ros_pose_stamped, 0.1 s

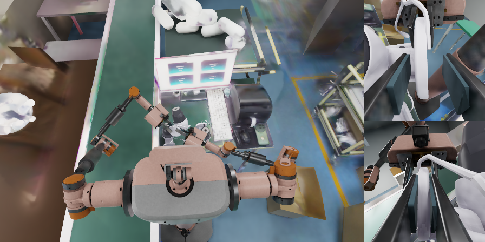R 389 3 263, 52 85 10, 80 -45 -40, 8. L 402 41 254, -58 -69 -43, -81 47 36, 31. Camera -160 -15 1309, 50 0 -87, -5 -100 -3
right_pose: {position: {x: 0.3891, y: 0.0025, z: 0.2627}, orientation: {x: -0.640, y: -0.201, z: -0.561, w: 0.485}}
right_gripper: {position: 0.0082}
left_pose: {position: {x: 0.4018, y: 0.0412, z: 0.2538}, orientation: {x: 0.502, y: -0.681, z: 0.121, w: 0.519}}
left_gripper: {position: 0.0314}

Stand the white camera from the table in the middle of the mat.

right_pose: {position: {x: 0.3893, y: 0.0026, z: 0.2630}, orientation: {x: -0.640, y: -0.202, z: -0.563, w: 0.483}}
right_gripper: {position: 0.0000}
left_pose: {position: {x: 0.4021, y: 0.0409, z: 0.2537}, orientation: {x: 0.504, y: -0.680, z: 0.121, w: 0.518}}
left_gripper: {position: 0.0000}
